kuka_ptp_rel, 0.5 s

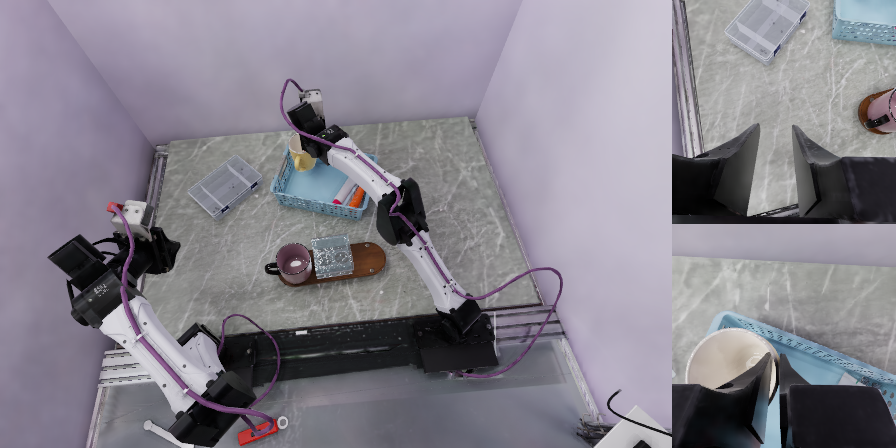R joints 35 148 144 -35 27 19, 571 10 153, 83 2 -55, 4 -100 2, 9. L joints 43 44 55 -57 47 35, 207 347 260, 85 -21 -48, -23 -97 2, 34. Camera -148 -1 940, 47 -3 -88, -10 -100 -2

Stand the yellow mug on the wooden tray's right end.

R: PTP_REL {A1 0.44, A2 -14.76, A3 -17.66, A4 -0.49, A5 -4.91, A6 -6.77}
R: GRIP(0.0)
L: GRIP(34.0)
